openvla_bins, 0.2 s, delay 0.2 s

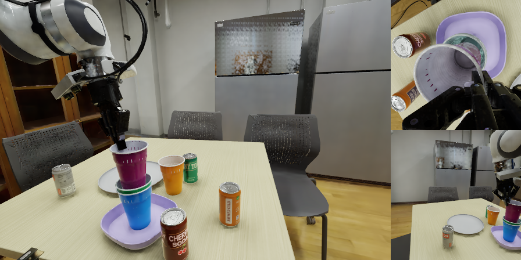R -196 40 500, 24 97 8, -75 13 65, 6. Camera 384, -4 -97 -26

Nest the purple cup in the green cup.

128 138 130 128 128 128 29
